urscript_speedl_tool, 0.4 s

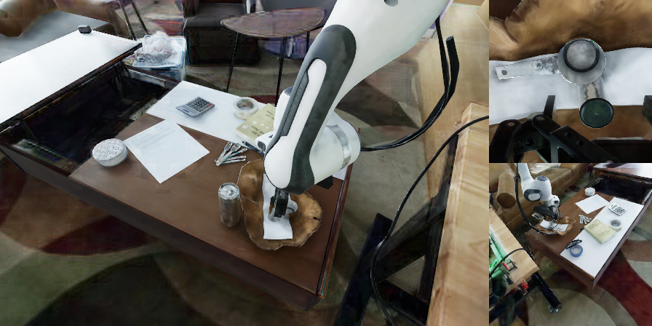R 109 590 361, -1 99 -10, -16 -10 -98, 88. Camera 674, 2 76 65, 100 -2 0

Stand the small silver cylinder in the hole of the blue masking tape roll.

speedl(in_tool([-0.001, 0.000, 0.001, 0.00, 0.00, 0.00]), a=5)
rq_move(12)
